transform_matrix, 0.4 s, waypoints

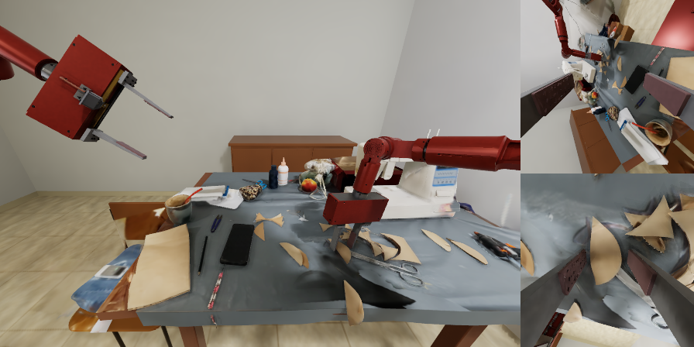R 520 -245 17, -2 10 -99, 25 -96 -10, 54. L 462 227 360, 6 -80 -60, -33 55 -77, 94. Base. Camera 99 0 426, 92 1 -38, 2 -100 0
right matrix: 0.969 0.245 -0.019 0.520 0.246 -0.964 0.101 -0.245 0.007 -0.102 -0.995 0.017; gripper: 0.054
left matrix: -0.943 -0.326 0.060 0.462 -0.240 0.548 -0.801 0.227 0.228 -0.770 -0.596 0.360; gripper: 0.094
base: 0.000 0.000 0.000

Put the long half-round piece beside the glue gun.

right matrix: 0.969 0.244 -0.023 0.519 0.246 -0.964 0.101 -0.245 0.002 -0.104 -0.995 0.015; gripper: 0.029
left matrix: -0.944 -0.326 0.061 0.462 -0.241 0.549 -0.801 0.228 0.227 -0.770 -0.596 0.360
